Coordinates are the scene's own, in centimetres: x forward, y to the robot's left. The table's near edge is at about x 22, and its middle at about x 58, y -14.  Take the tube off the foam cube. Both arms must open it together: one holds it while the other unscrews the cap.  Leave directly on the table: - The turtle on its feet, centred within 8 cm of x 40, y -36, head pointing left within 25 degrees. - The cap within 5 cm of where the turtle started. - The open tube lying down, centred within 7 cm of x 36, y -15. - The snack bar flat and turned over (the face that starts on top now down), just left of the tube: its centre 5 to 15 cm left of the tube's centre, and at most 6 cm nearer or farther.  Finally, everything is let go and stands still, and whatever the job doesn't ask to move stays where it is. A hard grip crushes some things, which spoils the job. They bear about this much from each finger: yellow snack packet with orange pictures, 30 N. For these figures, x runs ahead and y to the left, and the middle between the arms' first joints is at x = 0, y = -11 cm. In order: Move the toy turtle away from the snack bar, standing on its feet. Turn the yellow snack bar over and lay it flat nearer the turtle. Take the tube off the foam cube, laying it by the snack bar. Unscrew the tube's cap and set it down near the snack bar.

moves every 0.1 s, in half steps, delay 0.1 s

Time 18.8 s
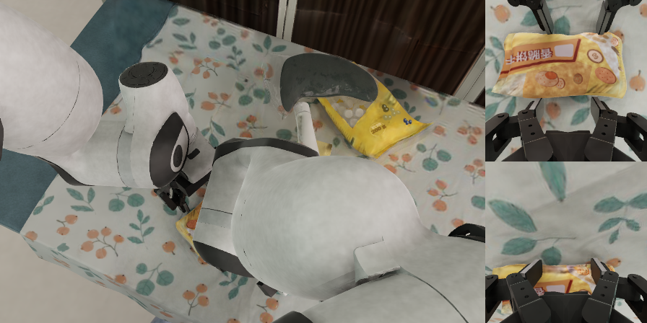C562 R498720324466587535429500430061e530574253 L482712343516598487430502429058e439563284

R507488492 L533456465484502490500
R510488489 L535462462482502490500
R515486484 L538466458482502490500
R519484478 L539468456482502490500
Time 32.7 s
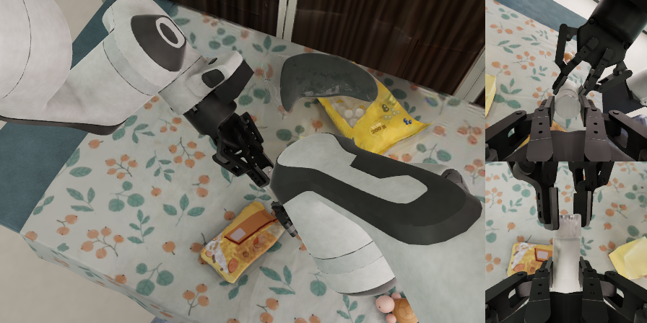C562 R521682328455581537563500577027e556558221 L513673335563560450486446417031e436560280

R502496504 L493494503413422570490
R503498503 L491492504412422568490
R503498501 L487488506412422568490
L484486507412424568490
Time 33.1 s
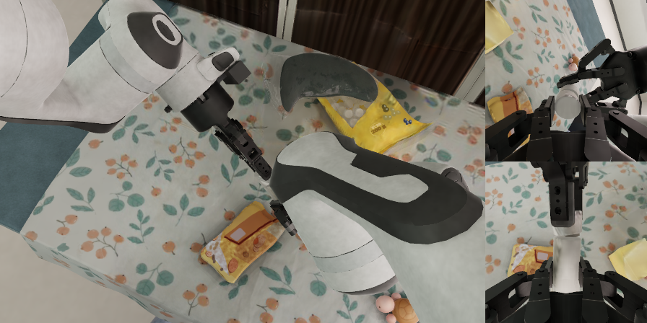C562 R521682329454581537563500577027e557558221 L512672337563560452537421451031e436560280

L480482509410424567490
L476478511410426567490
R505504496 L470470516425440556490
R506506495 L465464520438454543490
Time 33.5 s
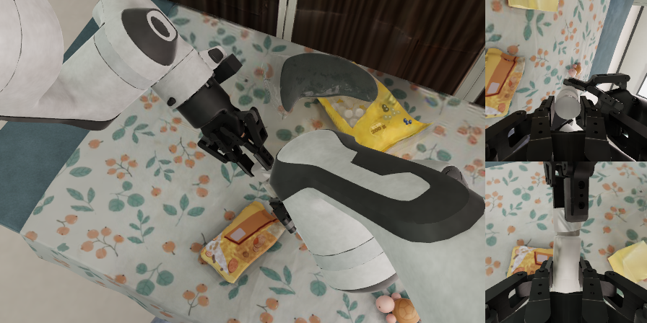C562 R520681329454580538563500577027e557558221 L510671338564560452570429505031e435560279

R506506495 L465462520454468534490
R508506494 L466464518464478527490
R506506495 L475470512473488519490
R506506495 L480474505481496511490
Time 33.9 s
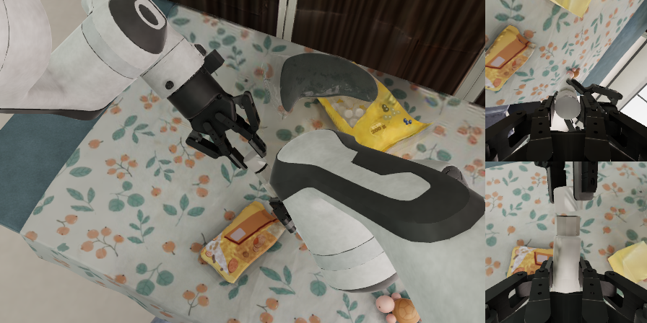C562 R520681329454580538563500577027e557558221 L507668342564561453576441527031e435560279

R506506495 L484478499484502507490
R506506495 L485480496487504506490
R506504495 L487482495487504506490
R504502498 L485482496487504506490
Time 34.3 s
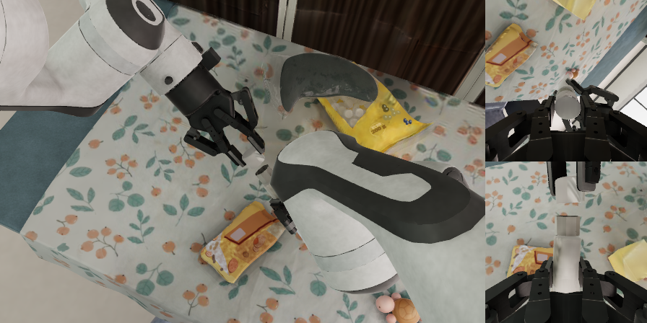C562 R521682329454580538563500577027e557558221 L507667342564561453576443530031e434560279

L488484497491504504490
L492488497492504501490
L497494497
hold
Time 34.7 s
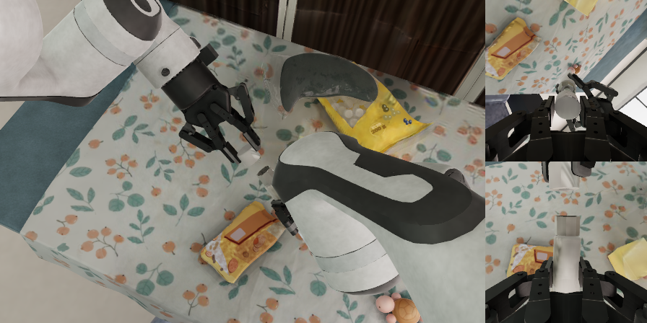C562 R521682329454581538564500577027e557558221 L505665341562560449578445531031e434560279

L504504498
L504506498
L503504501
hold
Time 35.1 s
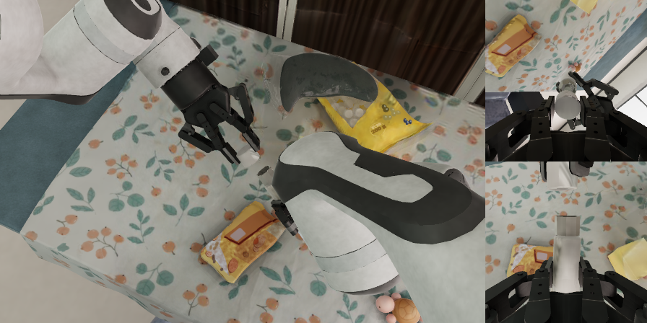C562 R521682329454581538564500577027e557558221 L505665341562559448578446531031e434560280

hold
hold
hold
hold
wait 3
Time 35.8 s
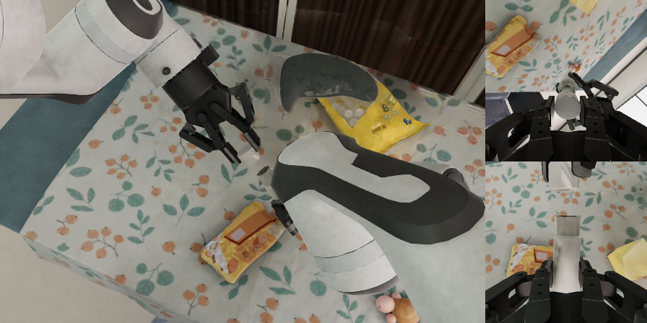C562 R521682329455581538563500577027e556558221 L505665341562559448578446531031e434560280

R501504497496508500490 L497506499504500505490
R505508496491518500490 L493514499508500507490
R511516491482538499490 L484532499516498517490
R515524484475556498490 L476548500525498526490
R517530479470568496490 L468564493532496536490
R522534477466572493490 L461570487535496543490
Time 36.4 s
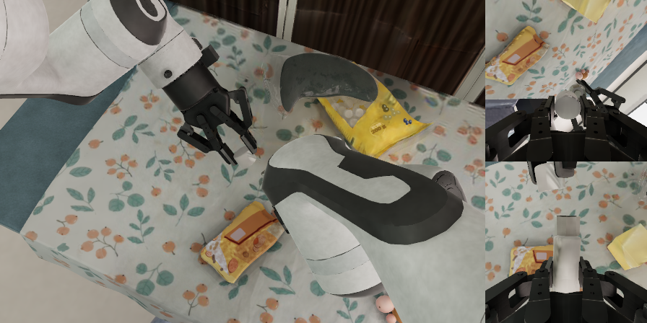C562 R522684328461584538578508562027e550557222 L503672343555569453583451525031e435560279

R527534477466576493490 L457570482539496546490
R529530478468572493490 L454568481540496545490
R524522480476556496490 L464544483529494531490
R524522480477554497490 L462546484529494531490
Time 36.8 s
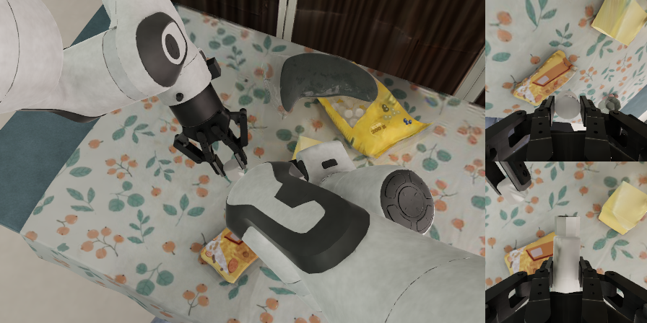C562 R524688325477591535594512531027e542557223 L498682342538586466593466517031e436558275

R520520482482542499490 L468530488521494521490
R521524479479546498490 L462540489526494528490
R518522481482540499490 L471528489521494521490
R520528476478550499490 L466540489526494528490
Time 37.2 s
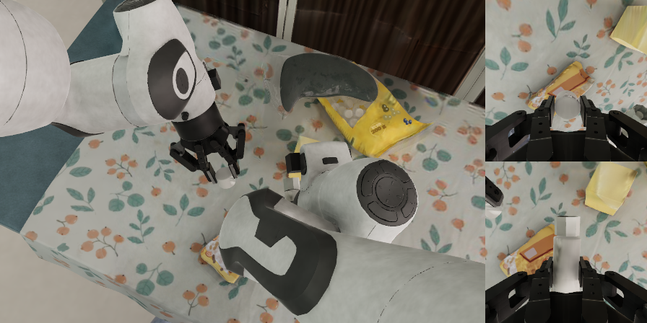C562 R527690324484594531599513510027e540557223 L494688342527593475596476514031e436558273

R518530472474556501490 L462550489532496532490
R516530473476550500490 L468540488527496525490
R517532470471556500490 L469548485527496525490
R520534471470564501490 L468556488528494527490
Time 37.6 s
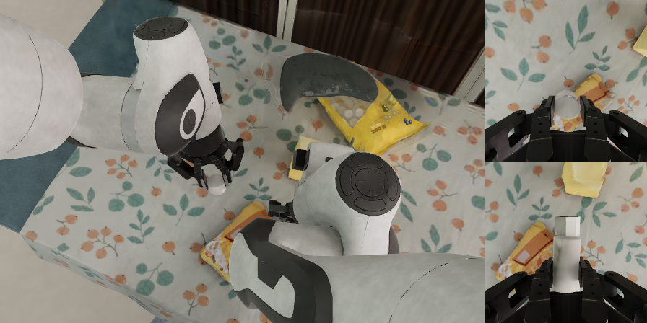C562 R529692322492597525598512485027e541557224 L490695342513598486599489512031e438558273

R520540471465570501490 L470562492526494523490
R522544475463574501490 L479566492522496519490
R518560476466570502490 L486566493514496511490
R515574480468566502490 L488566497510496507490
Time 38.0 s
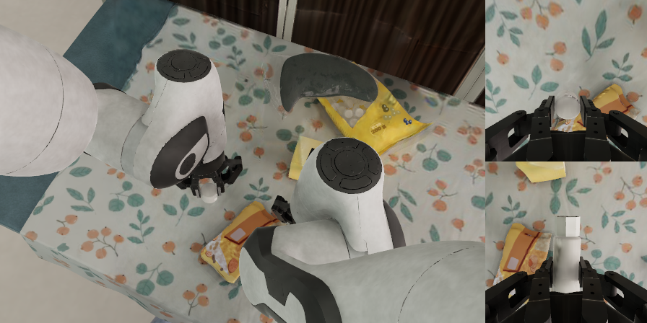C562 R532696318500599512587506451027e543558227 L487703341501600497599500511031e440559275

R510590484473548503490 L491566500507494501490
R505602487480532505490 L493566499506494499490
R502604490485518505490 L495558498506496499490
R501602493489512505490 L495548498504496500490
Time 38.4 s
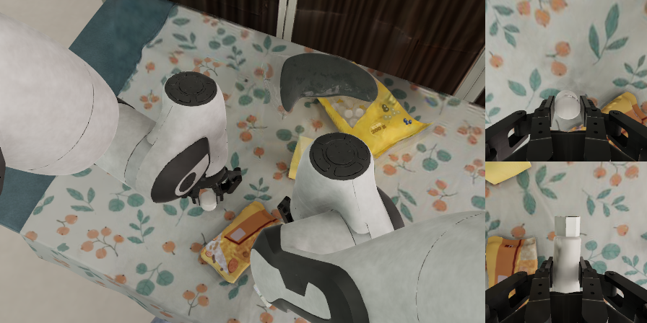C562 R534706317502600503576501435027e548562234 L486712341500600498599501512031e443562280

R498584496493508503490 L497536499504496500490
R497568497495504502490 L499524503505496498490
R498548496495504502490 L500514504505496498490
R498534496 L500508504505496498490
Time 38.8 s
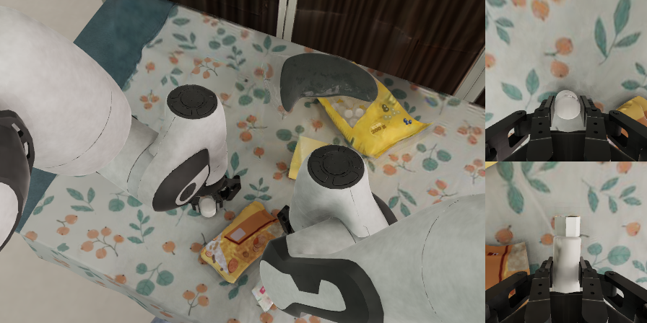C562 R533714317501600502575500433027e552566241 L486717340499600498599501512031e446564284

R502528495496504502522 L500506504504496498520
R504526494496502502522 L500506504504496498520
R503526492496502502522 L500506504504496498520
R502526490496502502514 L500506504504496498512
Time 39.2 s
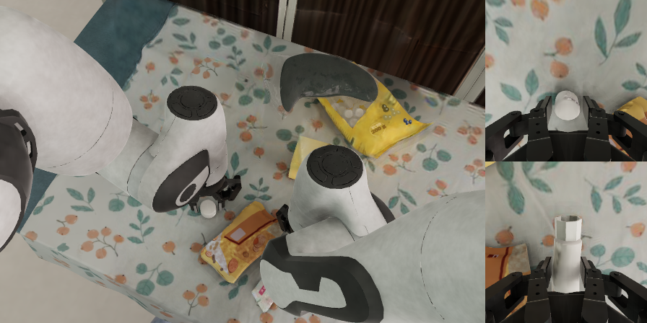C562 R533714318500600502574501433044e552567242 L486717340500600498599501512048e446564284

R502510490496502502505 L499490503
R503496488 L498472501
R504452489 L499430498
R503412488 L499390498
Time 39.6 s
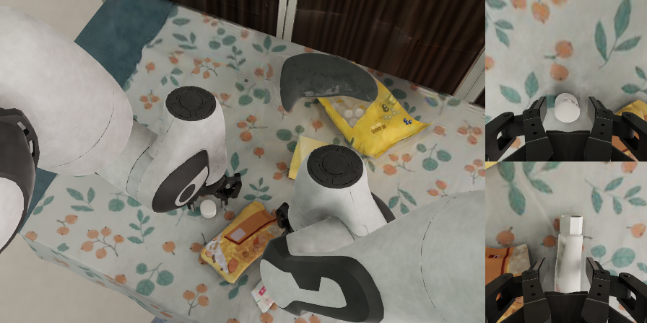C562 R533713318500600502574502433050e551565240 L486716341500600499599500513050e444563282

R506376484 L497356493
R511358480494500496500 L495338489
R512380473493498494500 L493358485
R512408468494498496500 L494388481
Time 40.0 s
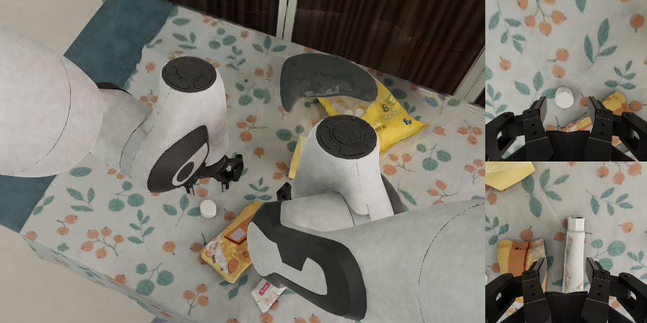C562 R532695320499600502573502432050e545560230 L487697343500600501599500513050e439558272

R510452469495498498500 L493434479
R508482470494498501500 L492468477
R508504470492498501500 L494488476
R506512471493498503500 L494496476
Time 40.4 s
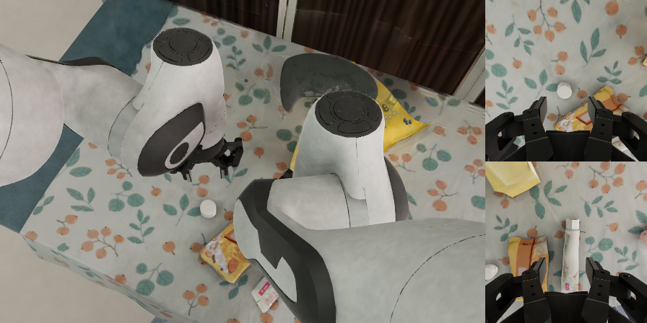C562 R533687320501600503574501432050e539557223 L487689343500600502599500513050e434556265

R503512472493500503500 L495496478
R502510475493500503500 L495496478
R502506479 L494496483
R501502488 L494494487
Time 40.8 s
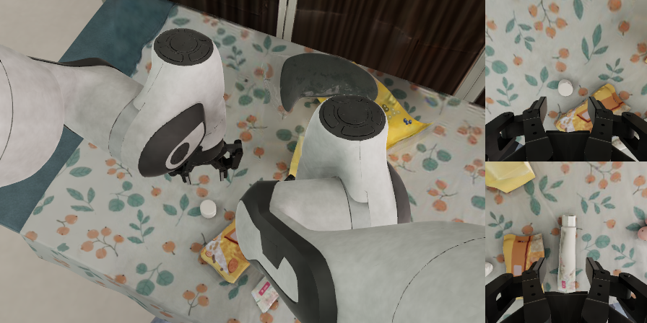C562 R533689317500600500574500432050e539556222 L486690342500600500599500514050e434555265

R502498495 L497492493
R501498497 L497494497
L499496498
hold
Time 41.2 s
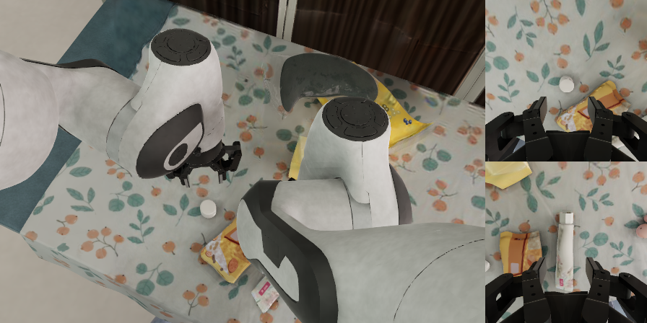C562 R533689316500600499574500432050e539556222 L486688340500600499599500514050e433555264

hold
hold
hold
hold
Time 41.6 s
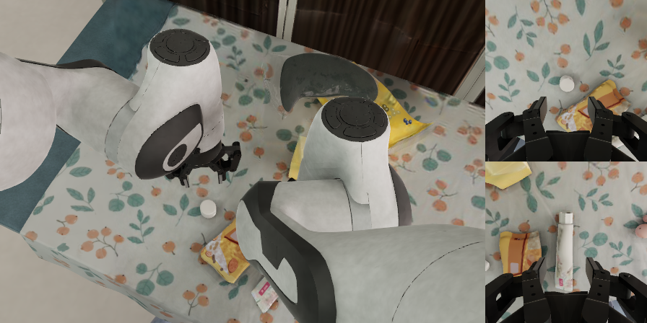C562 R533689316500600500574500432050e539556222 L486688340500600499599500514050e433555263

hold
hold
hold
hold
